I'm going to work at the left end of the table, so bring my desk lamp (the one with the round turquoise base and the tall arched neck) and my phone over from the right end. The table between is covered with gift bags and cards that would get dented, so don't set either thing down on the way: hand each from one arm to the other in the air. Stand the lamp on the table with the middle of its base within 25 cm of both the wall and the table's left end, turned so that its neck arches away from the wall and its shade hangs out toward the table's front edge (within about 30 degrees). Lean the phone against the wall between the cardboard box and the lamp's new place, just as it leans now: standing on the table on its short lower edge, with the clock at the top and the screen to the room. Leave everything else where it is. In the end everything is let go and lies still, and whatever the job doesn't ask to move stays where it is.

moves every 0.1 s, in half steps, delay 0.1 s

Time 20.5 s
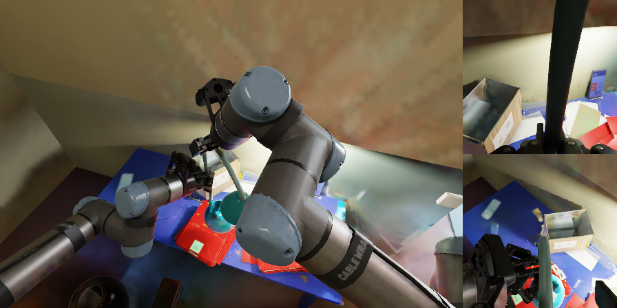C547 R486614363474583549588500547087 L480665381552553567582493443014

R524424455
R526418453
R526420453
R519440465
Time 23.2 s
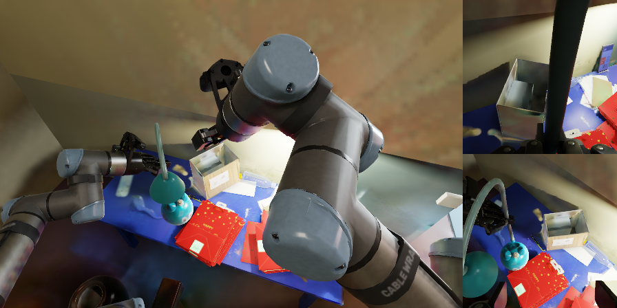C547 R490601355474583549588500547087 L438669397561560552570489430014

L460482507504500493490
L480490504
L490494503
L496496501
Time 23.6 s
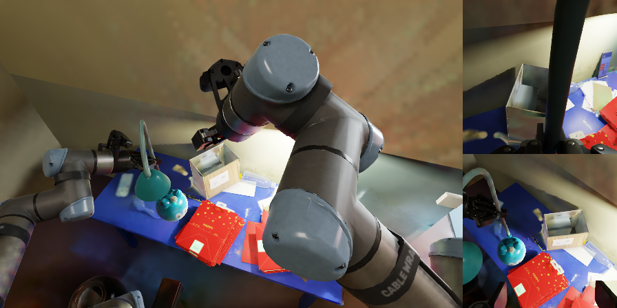C547 R490601355474583549588500547087 L432667398564556553570488429014

L498496501
hold
hold
hold
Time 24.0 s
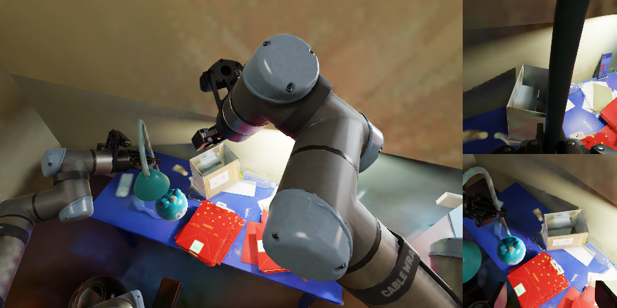C547 R490601355474583549588500547087 L431666398564556553570488429014

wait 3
L499500504
L491496519501504502490
L479490542499506502490
L464484569497510505490
L447480597495514506490
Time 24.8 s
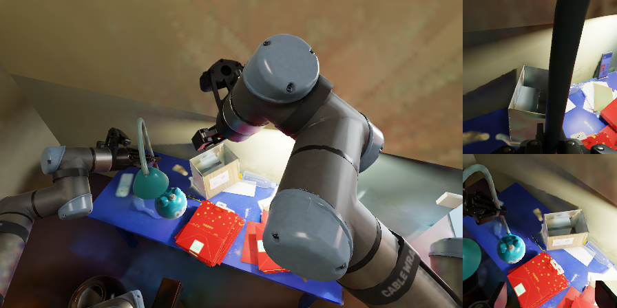C547 R490601355474583549588500547087 L430665400564556552569488428014

L432480624496518507490
L416482648494522508490
L403490666496526507490
L390502680496528507490
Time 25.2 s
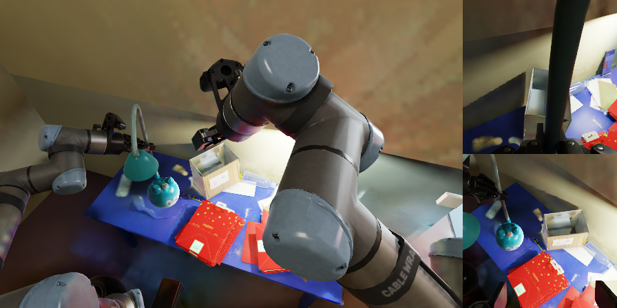C547 R490601355474583549588500547087 L422662416566560546563489423014

L380516689495530506490
L373532693495532504490
L369550693496534501490
L365570686498534499490
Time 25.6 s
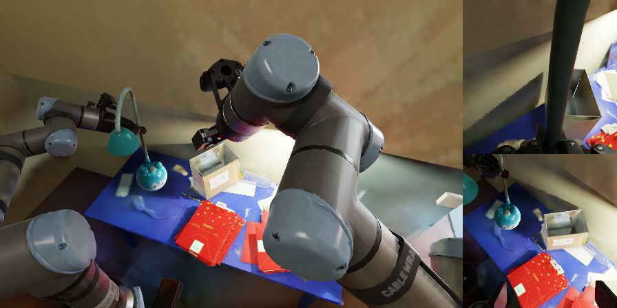C547 R490601355474583549588500547087 L409663436569562537554489417014

L368586674499534496490
L371600659500534494490
L379610642500532494490
L388614622502530491490
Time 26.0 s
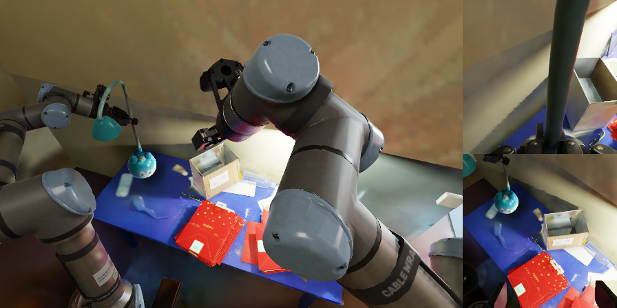C547 R490601355474583549588500547087 L394672457574561527542488410014

L399614603502528491490
L412610584502524491490
L425600566502520491490
L441586548502516493490
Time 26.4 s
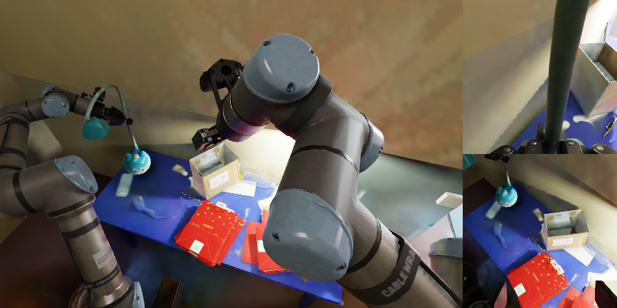C547 R490601355474583549588500547087 L381684471579559518531488406014

L458566533502512493490
L472546519501508496490
L484528511
L491518505
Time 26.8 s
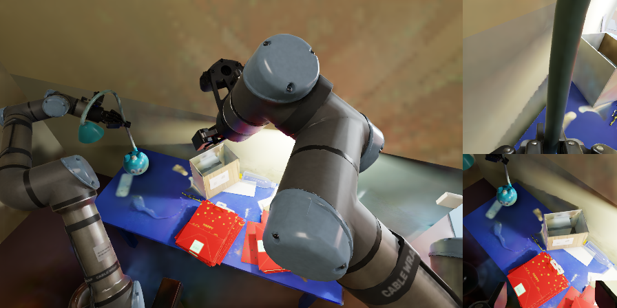C547 R490601355474583549588500547087 L375693476582556514525488404014

L496510501
L498508501
L498506501
L498506501
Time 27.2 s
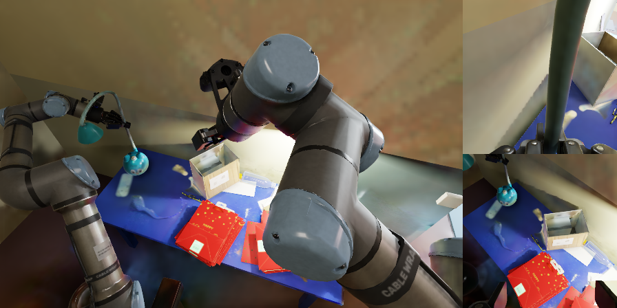C547 R490601355474583549588500547087 L375693476582556513524488404014

L498504501
hold
hold
hold
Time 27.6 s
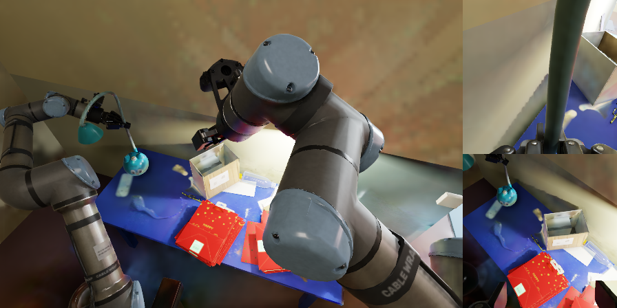C547 R490601355474583549588500547087 L375694476582556513524488404014

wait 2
L502500499
L502502499
L502504499
L502506499
L502506499
L502506499
L502504499
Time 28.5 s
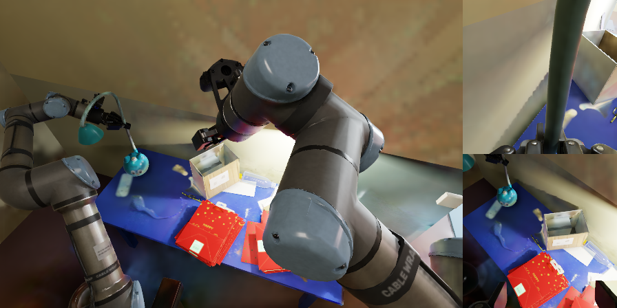C547 R490601355474583549588500547087 L375695476582556513524488404014

L502504499
L502504499
L502504499
L502506499
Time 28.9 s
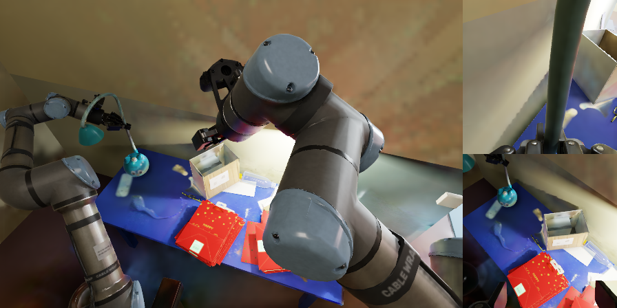C547 R490601355474583549588500547087 L375696476582556513524488404014

L502506499
L502506499
hold
L502504499
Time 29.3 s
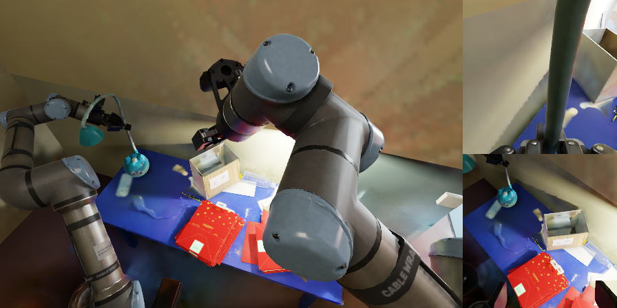C547 R490601355474583549588500547087 L375697476582556513524488404014

L502504499
L502504499
L502504499
L502506499
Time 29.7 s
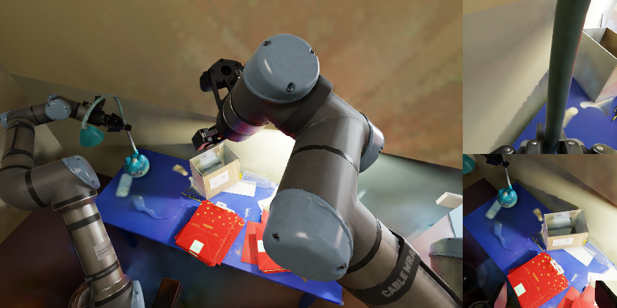C547 R490601355474583549588500547087 L375698476582556513524488404014

L502506499
L502504499
L502504499
L502504499
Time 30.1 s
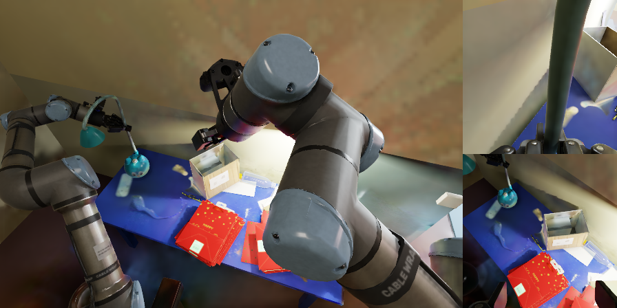C547 R490601355474583549588500547087 L375699476582556513524488404014

L502504499
L502506499
L502506499
L502506499
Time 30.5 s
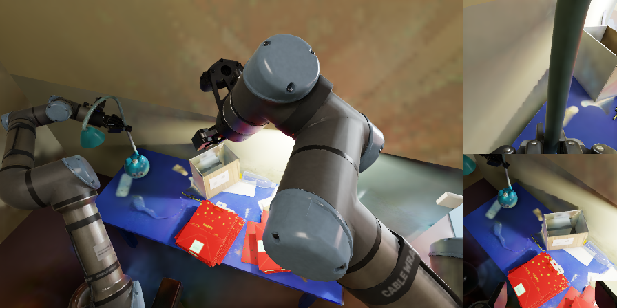C547 R490601355474583549588500547087 L375699476582556513524488404014

L502504499
L502504499
L502504499
L502506499
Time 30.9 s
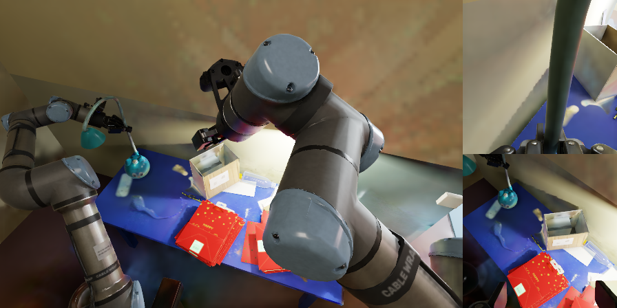C547 R490601355474583549588500547087 L375700476582556513524488404014

L502506499
L502508499
L500500500
hold
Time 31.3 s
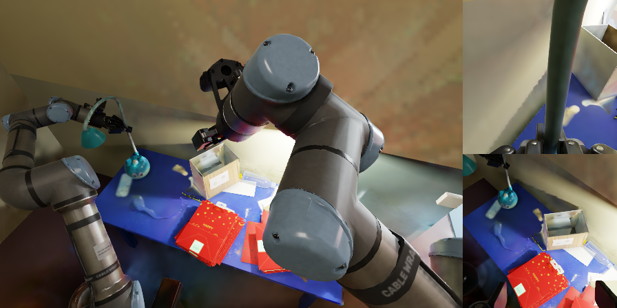C547 R490601355474583549588500547087 L375701476582556514524488404014

hold
hold
L501500502500500500540
L501502502500500500539
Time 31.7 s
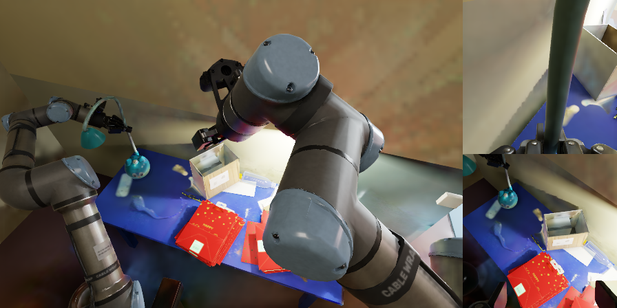C547 R490601355474583549588500547087 L375700476582556513524488404014

L500502500500500500539
L500502500500500500540
L502502499500500500526
L502502499500500500511
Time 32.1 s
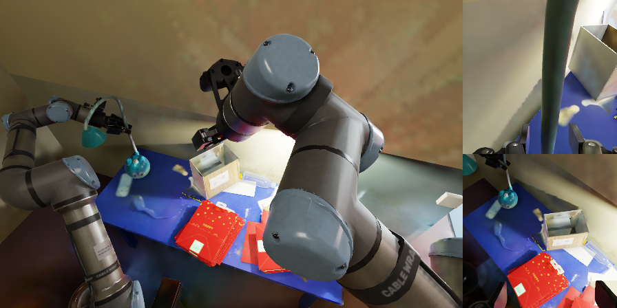C547 R490601355474583549588500547087 L375700476582556513524488404054

hold
hold
hold
hold
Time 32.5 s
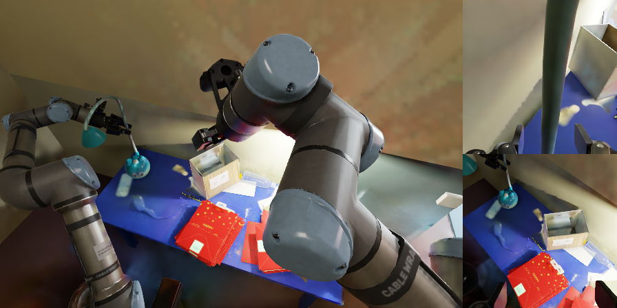C547 R490601355474583549588500547087 L375701476582556513524488404053

hold
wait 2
L483478499500500500534
L467458495500500500534
L438426487500500500534
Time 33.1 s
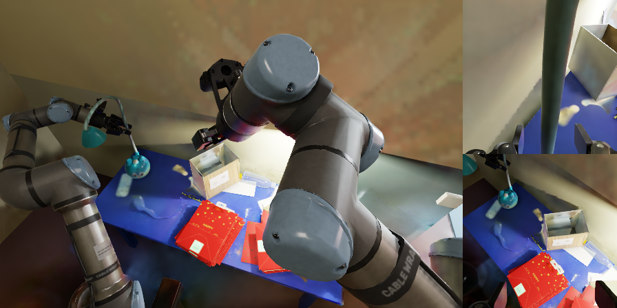C547 R490601355474583549588500547087 L375699476582556513524488404054

L412406478500500500534
L395392462500500500518
L383382449
L398398451
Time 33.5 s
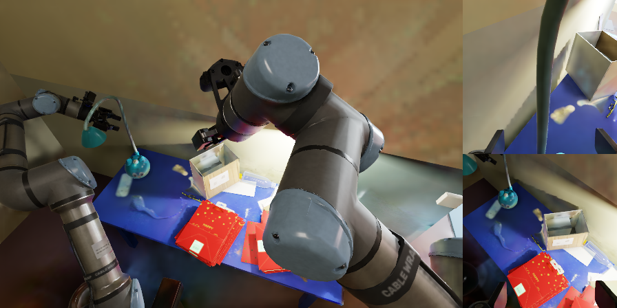C547 R490601355474583549588500547087 L364687473582556514524488404088

L416418456
L445448470
L465472481
L480488489
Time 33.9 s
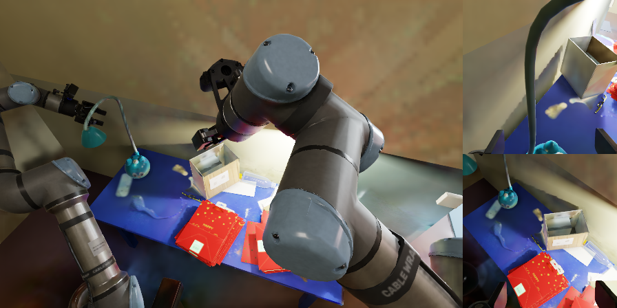C547 R490601355474583549588500547087 L356678469582556514524488404088

L488498495
L493502498
L496504499
L496504499
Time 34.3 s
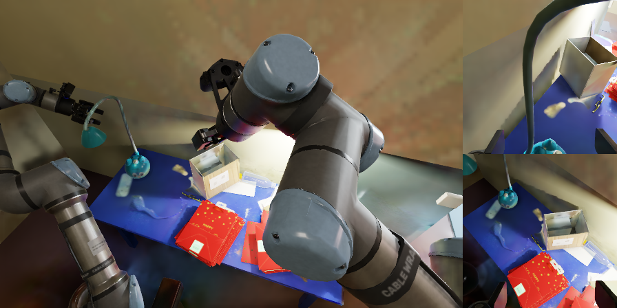C547 R490601355474583549588500547087 L354676468582556514524488404088

L498504501
hold
hold
hold
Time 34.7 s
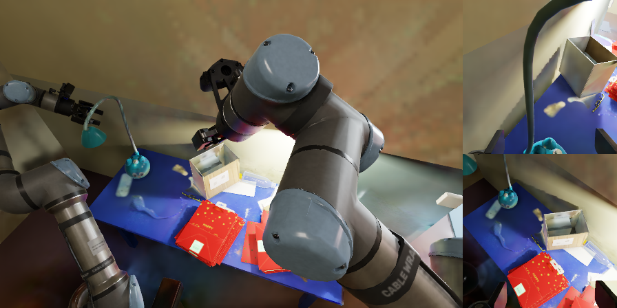C547 R490601355474583549588500547087 L354677468582556513524488404088

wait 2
L499496498
L494488493496494501500
L485476484492490502500
L473458472486482502500
L461438459482474503500
L451424448476466505500
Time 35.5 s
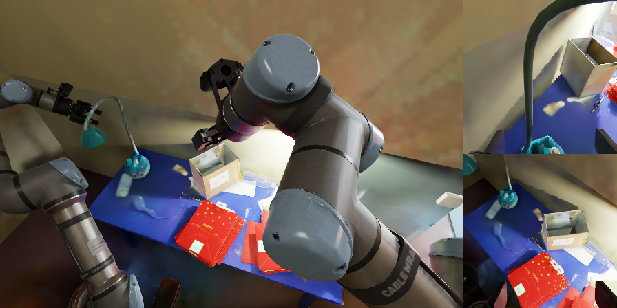C547 R490601355474583549588500547087 L352674466581557515529484406088

L445410433470460505500
L439400420466452506500
L437392406464446504500
L439388393459438504500
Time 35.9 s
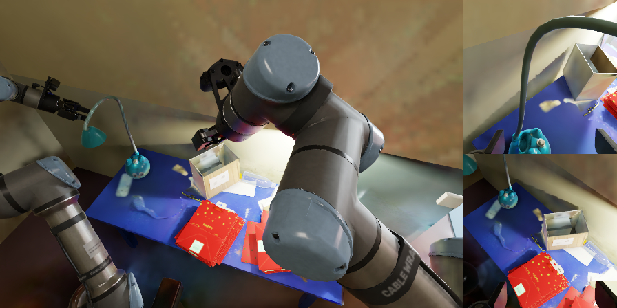C547 R490601355474583549588500547087 L345664458576561521545473415088

L442386380459432504500
L447388368457428502500
L453392360456422500500
L461400351458420498500
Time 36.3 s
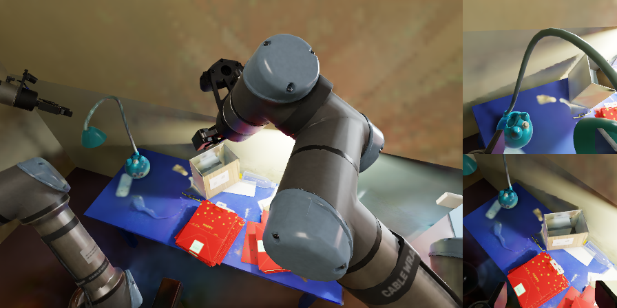C547 R490601355474583549588500547087 L338652446569566530564462433088

L470408346457416496500
L479418344458414493500
L489430343462412492500
L496442345464412492500
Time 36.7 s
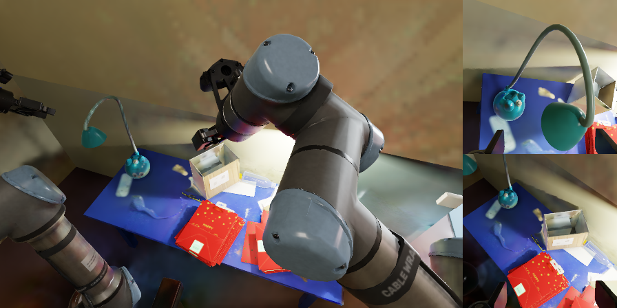C547 R490601355474583549588500547087 L334641428558571539581452466088

L504456351468412491500
L510468357469414488500
L517478366473418487500
L520488375478422488500
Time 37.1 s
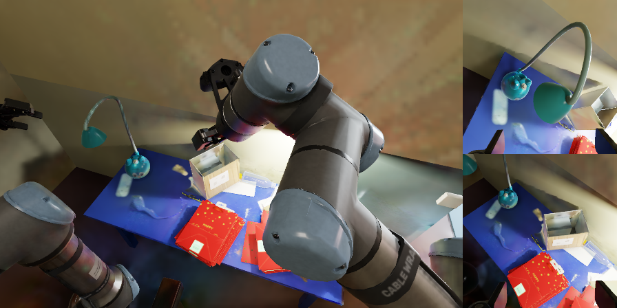C547 R490601355474583549588500547087 L334635408544576548584446509088

L521496386482426489500
L521502400484434488500
L520506413486440489500
L518508428489450491500
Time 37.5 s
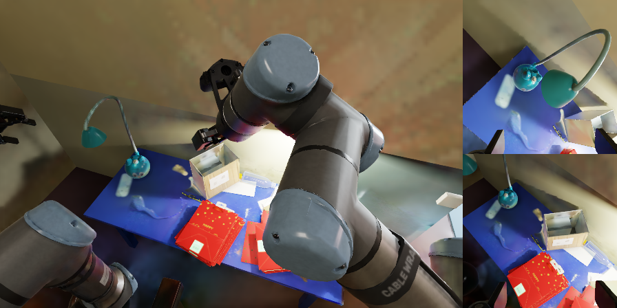C547 R490601355474583549588500547087 L336634396533578553575444534088

L517508443491460492500
L513508459494472495500
L509504472497482497500
L506502484499490498500
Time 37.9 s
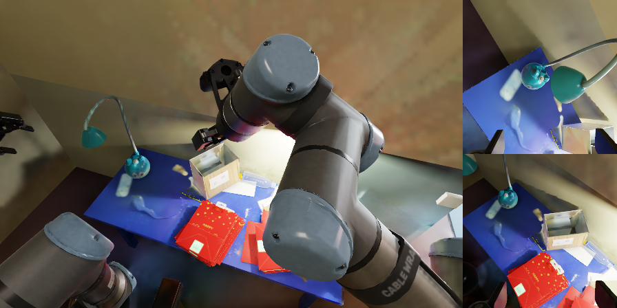C547 R490601355474583549588500547087 L338635389526579556565443550088

L504500491
L503500495
hold
hold
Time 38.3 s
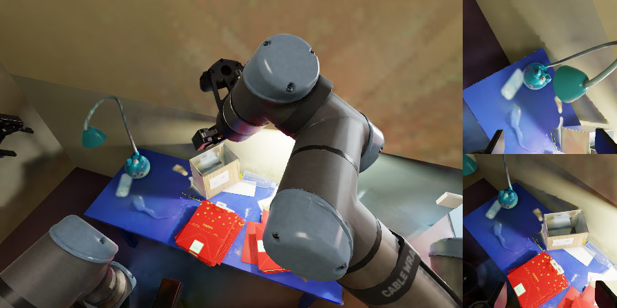C547 R490601355474583549588500547087 L338635388525579556564443552088

hold
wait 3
R500506506
R501522525500504500500
R504546555500510500500
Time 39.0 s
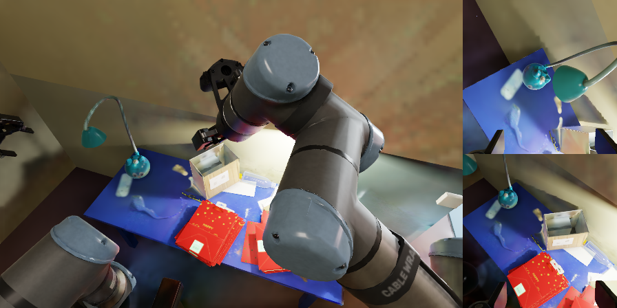C547 R490601355474583549588500547087 L338635387525579556564443551088

R511578593500518500500
R522614631501524502500
R539652668502532499500
R564688696502538501500
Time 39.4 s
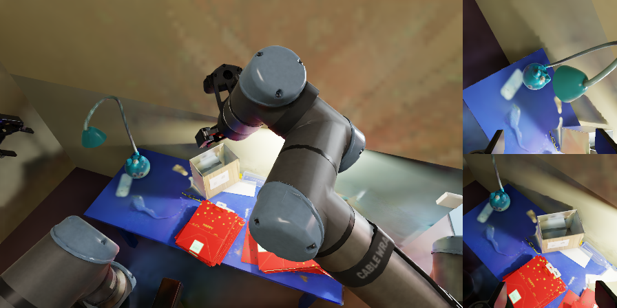C547 R491609365477583551591500542087 L338635387525579556564443551088

R557656658502530499500
R583680669502534499500
R614704677502538499500
R598668642500530500500
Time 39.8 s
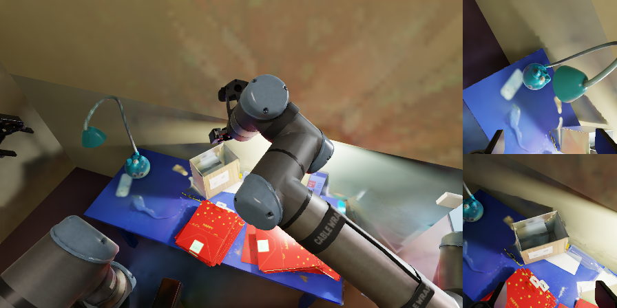C547 R499629386484582554596500529087 L338635387525579556564443551088

R635698654501536502500
R605648611501526502500
R644682622502532501500
R614640590502524499500
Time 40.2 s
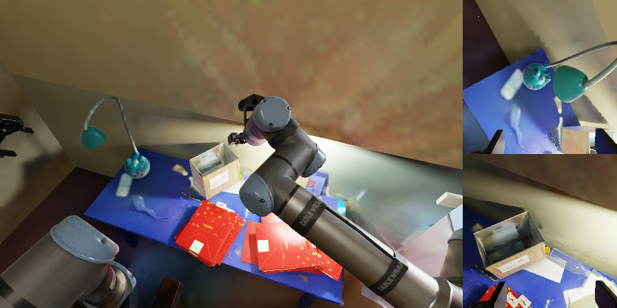C547 R512650403491582556599500515087 L338635387525579556564443551088

R658678599502532499500
R626638574502524499500
R673674578502530499500
R713702573502536499500
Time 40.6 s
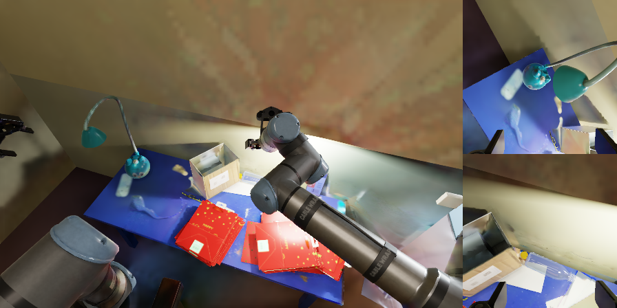C547 R531671416498582558600500502087 L338635387525579556564443551088

R681668555500530500500
R711684544500534500500
R656634527500524500500
R680646516502528499500
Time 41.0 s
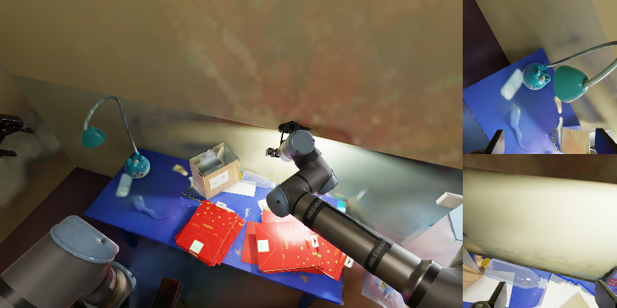C547 R551690422505581558600500491087 L338635387525579556564443551088

R697654505502530499500
R660624499502524499500
R668624488502524499500
R659614481502522499500
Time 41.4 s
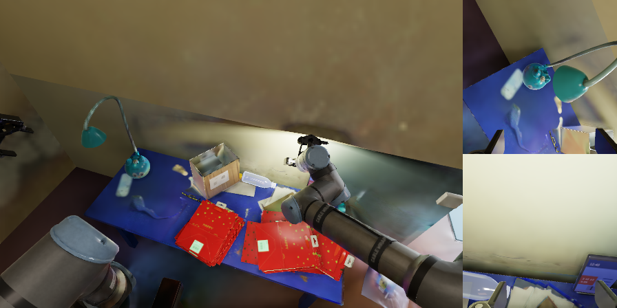C547 R572707424512581557598500479087 L338635387525579556564443551088

R648604478500520500500
R619582478500516500500
R581556485500512500500
R547534490500508500500
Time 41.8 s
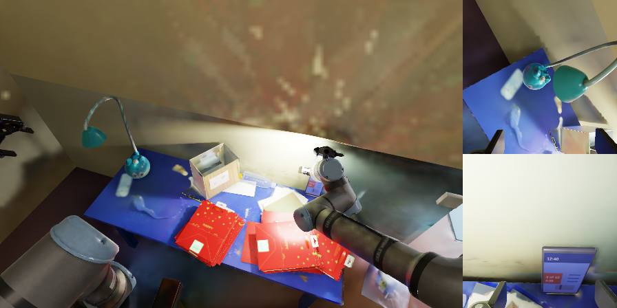C547 R590719422516581556596500472087 L338635387525579556564443551088

R526518495
R512510497
R506506498
R504504499
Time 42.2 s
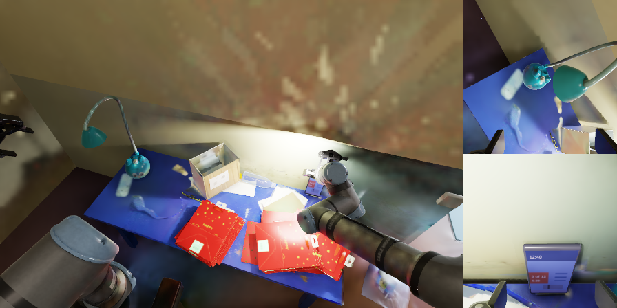C547 R594722421518581556595501469087 L338635387525579556564443551088

hold
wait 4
R502508508
R506518515
R507520517
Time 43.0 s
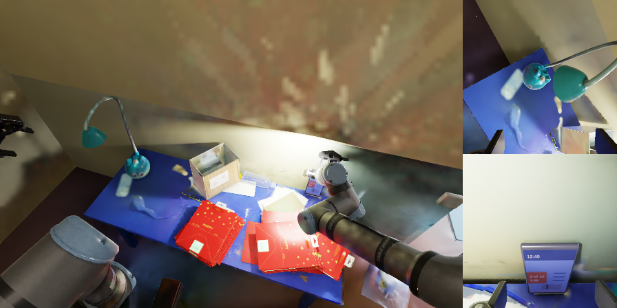C547 R594723421518581556595500469087 L338635387525579556564443551088

R509524522498498501500
R509528524
R510532528
R510532528
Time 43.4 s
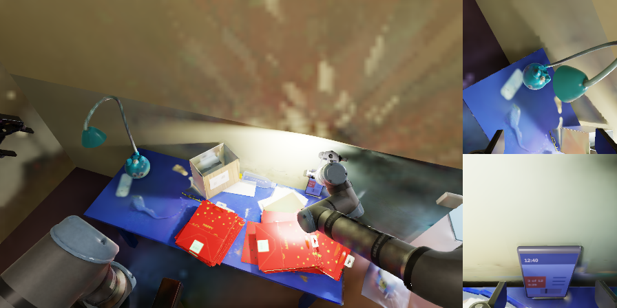C547 R596726423518581555595500469087 L338635387525579556564443551088

R510534528
R510534528
R508534527
R507532525
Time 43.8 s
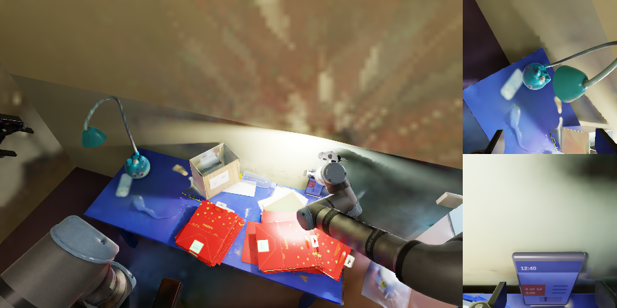C547 R597731427518581555595500469087 L338635387525579556564443551088

R507530523
R505522517
R501514512
R500508508
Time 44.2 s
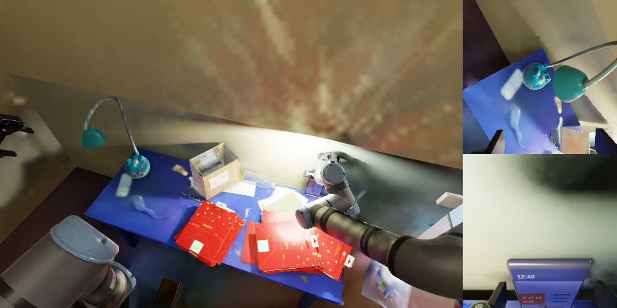C547 R598734429518581555595500469087 L338635387525579556564443551088

R499502504
R499500504498500501460
R499498502498500501460
R500498500498500501460
